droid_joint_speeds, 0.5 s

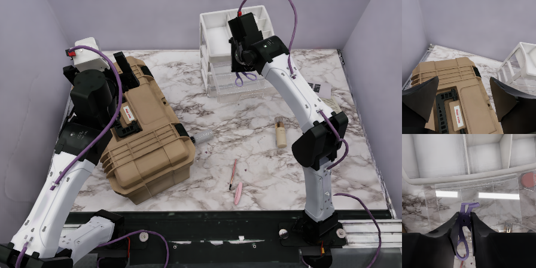R joints 29 120 130 -56 18 17, 483 -92 239, 71 3 -70, 6 -100 1, 17. L joints -19 59 68 -15 -28 -13, 343 264 384, 98 16 -8, 17 -97 18, 87. Camera -165 41 952, 49 -1 -87, -2 -100 0

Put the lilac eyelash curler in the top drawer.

[-0.01, -0.09, -0.45, 0.35, -0.02, 0.00, 1.00, 0.00, 0.00, 0.00, 0.00, 0.00, 0.00, 0.00]
